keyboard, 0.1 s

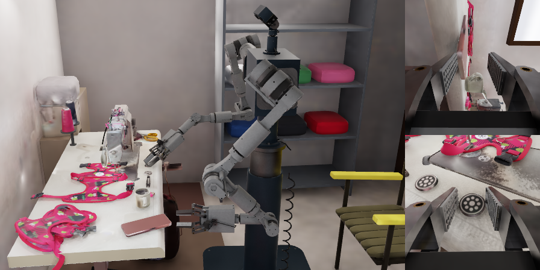R -256 826 1887, -69 53 -49, -58 -1 81, 35. L -81 819 1354, -100 0 0, 0 -100 0, 40. Base. Camera 846, 0 34 94, 100 0 0

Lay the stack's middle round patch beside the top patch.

R> r1 z15 L> z2
